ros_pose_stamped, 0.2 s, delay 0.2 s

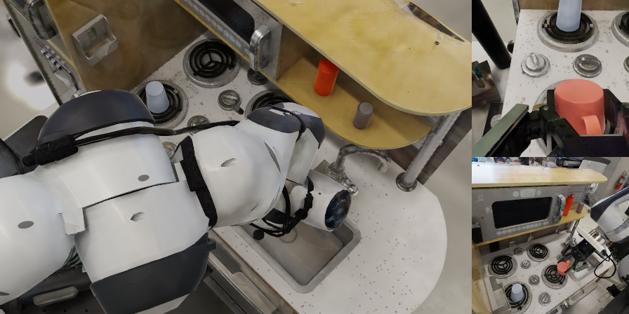R 546 37 89, -3 81 -59, 100 6 2, 51. Camera 229 -361 1155, 29 32 -90, 74 -67 0
pose: {position: {x: 0.5460, y: 0.0373, z: 0.0895}, orientation: {x: -0.608, y: -0.652, z: -0.319, w: 0.323}}
gripper: {position: 0.0509}

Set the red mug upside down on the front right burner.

pose: {position: {x: 0.5530, y: 0.0485, z: 0.0705}, orientation: {x: -0.551, y: -0.557, z: -0.437, w: 0.442}}
gripper: {position: 0.0106}
